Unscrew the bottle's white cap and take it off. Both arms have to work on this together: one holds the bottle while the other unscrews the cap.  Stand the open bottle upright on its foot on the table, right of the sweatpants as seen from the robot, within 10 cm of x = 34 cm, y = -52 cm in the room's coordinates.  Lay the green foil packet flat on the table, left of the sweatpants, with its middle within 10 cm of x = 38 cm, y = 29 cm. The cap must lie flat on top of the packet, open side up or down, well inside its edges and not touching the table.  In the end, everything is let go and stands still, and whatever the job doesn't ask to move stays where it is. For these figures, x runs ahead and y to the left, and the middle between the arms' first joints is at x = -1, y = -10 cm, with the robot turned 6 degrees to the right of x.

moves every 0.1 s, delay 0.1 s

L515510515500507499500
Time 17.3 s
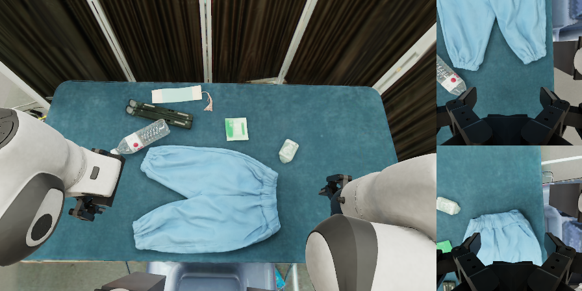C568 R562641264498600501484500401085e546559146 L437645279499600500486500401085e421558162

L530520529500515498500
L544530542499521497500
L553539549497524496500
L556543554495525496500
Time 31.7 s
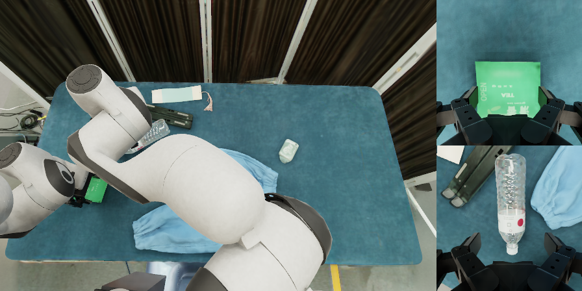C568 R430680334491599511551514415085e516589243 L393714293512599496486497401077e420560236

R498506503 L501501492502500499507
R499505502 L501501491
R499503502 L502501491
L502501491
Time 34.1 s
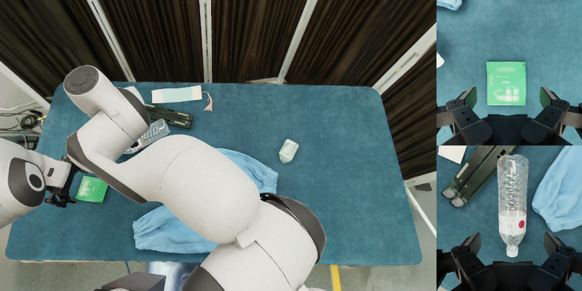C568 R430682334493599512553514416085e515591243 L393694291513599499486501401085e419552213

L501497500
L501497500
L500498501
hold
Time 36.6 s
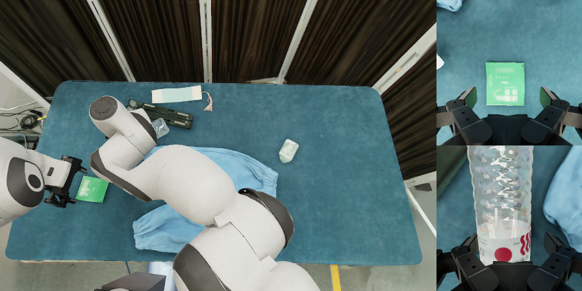C568 R426712335492599510552513416077e509608249 L394693291513599498486500401085e419552212

R495507506502500498460
R495507506501500498460
R496507505501501499460
R497507505501501499460
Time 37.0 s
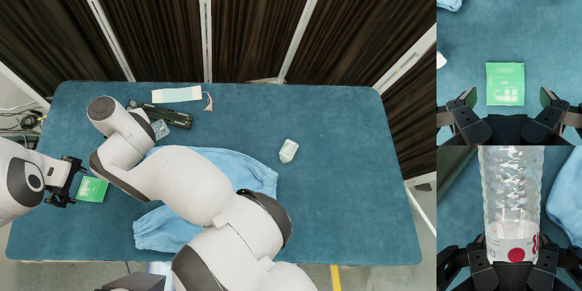C568 R425711335492599511552514416060e509609248 L394693291513599498486500401085e419552212

R498507504
R499507503
R500507502
R501507502
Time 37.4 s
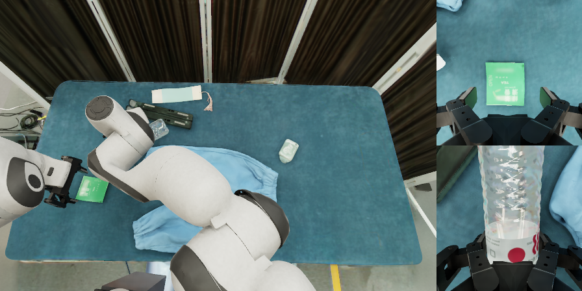C568 R425712336493599512552514416060e508610248 L394693291513599498486500401085e419552212

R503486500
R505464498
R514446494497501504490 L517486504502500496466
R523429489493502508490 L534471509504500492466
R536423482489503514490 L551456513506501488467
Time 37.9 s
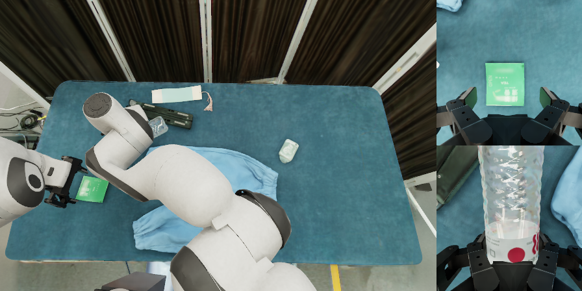C568 R425706337491599513551515415060e510606248 L395692291514599498486500401077e419551211

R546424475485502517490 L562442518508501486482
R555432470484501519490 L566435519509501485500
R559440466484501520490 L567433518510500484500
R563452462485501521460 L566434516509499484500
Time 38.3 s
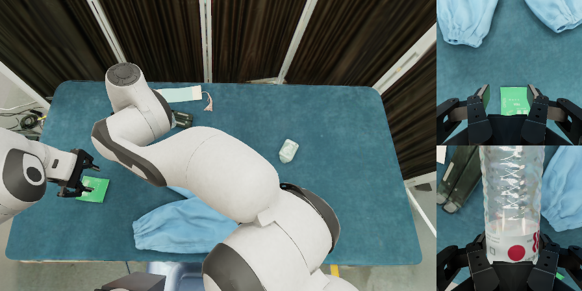C568 R435686336475597501543512411061e524591248 L410681295525597502485506401051e420551202

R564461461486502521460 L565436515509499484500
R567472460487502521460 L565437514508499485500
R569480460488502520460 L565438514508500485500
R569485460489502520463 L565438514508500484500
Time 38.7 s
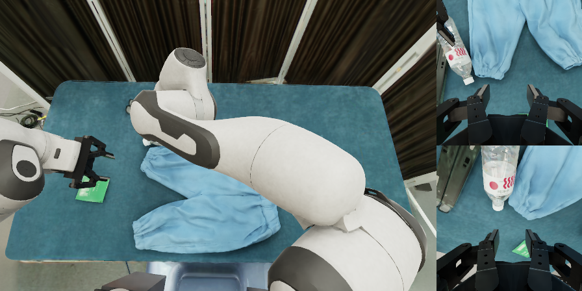C568 R451676331456589489538507408037e541580245 L425667299536593508485515402051e420551192

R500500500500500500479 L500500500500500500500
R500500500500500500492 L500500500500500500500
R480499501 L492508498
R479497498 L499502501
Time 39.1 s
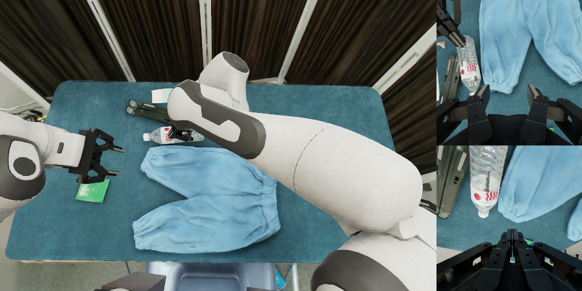C568 R465675328446583485534505406001e552576242 L434659301542590511486519403051e419551187

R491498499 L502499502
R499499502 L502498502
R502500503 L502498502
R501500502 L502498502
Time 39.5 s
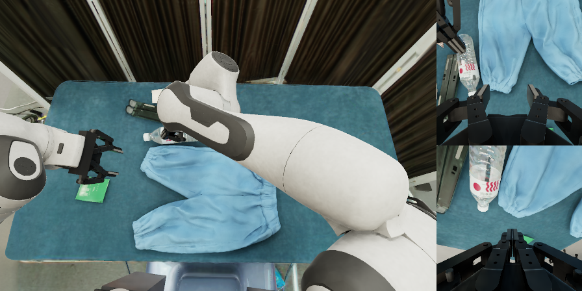C568 R461674328446583484535505406001e550576242 L433660301541590511486518403051e419551188

L502498502
L502498502
R498499499 L502498502
R498499499 L501498502
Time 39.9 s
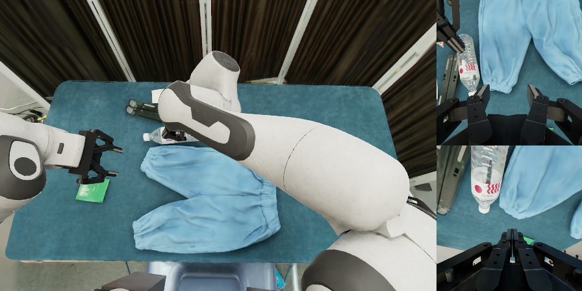C568 R462674328447583485535505406001e550576242 L433660301541590511486518403051e419551188

R498499499 L501498501
hold
hold
hold
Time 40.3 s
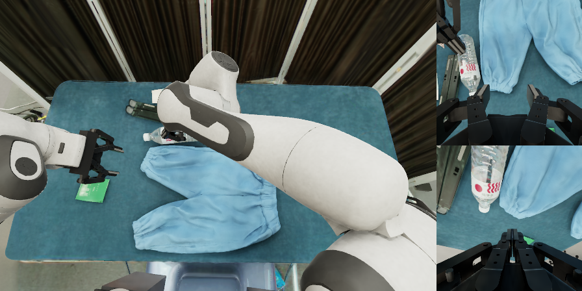C568 R461674328447583485535506407001e550576242 L434660301541590511486519403051e419551188

hold
R499498507501503493540
R499497514502506487540
R497498520503509481540
R496499523503510479540
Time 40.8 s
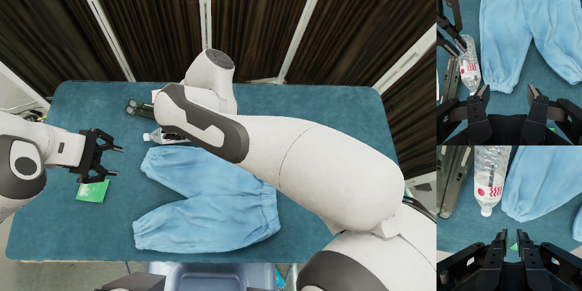C568 R461675330452587488533504406021e547577242 L434659302541590512486519403051e419551188

R497502522502511478540
R499505521502511477540
R501510521501511477532
R502515522501511477519
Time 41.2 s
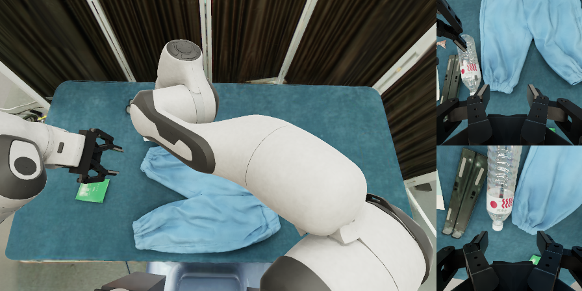C568 R459675336472596496523502403073e538578243 L434659302542590512486519403051e419551188

R502517520501510480506
R502517520501509482500
R502514516500507486500
R503509514500506489500
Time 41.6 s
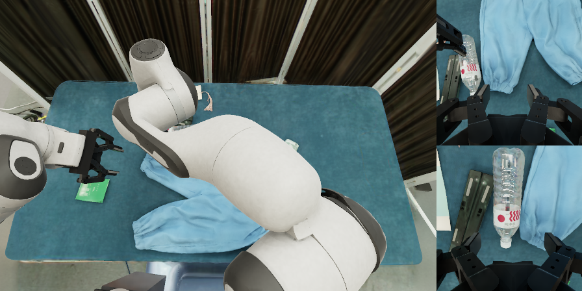C568 R459680341492600500514501401085e529584245 L434659302542590512486519403051e419551188

R504504510500504493500
R505500507499503495500
R506497504499502497500
R507496503499501497500
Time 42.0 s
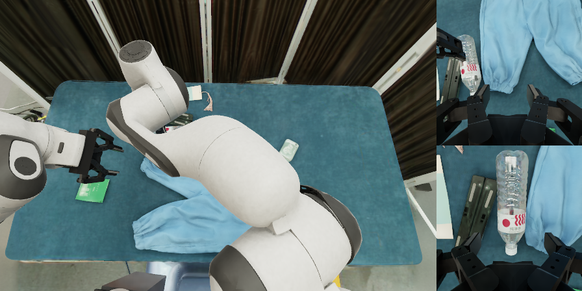C568 R458682343498600501511501401085e525588246 L434659302542590512486519403051e419551188

R506496502
R506497501
R504498501
R502499500
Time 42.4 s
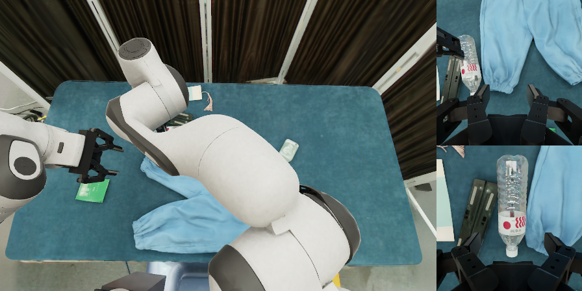C568 R459682344500600500510500401085e524589246 L434659302542590512486519403051e419551188

hold
hold
hold
hold
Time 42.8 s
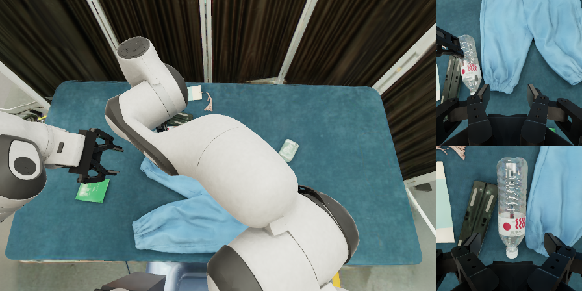C568 R460681344501600500510500401085e524589247 L434659302542590512486519403051e419551188

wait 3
R500514500
R499529500
R499537500
R498546501
R497548502
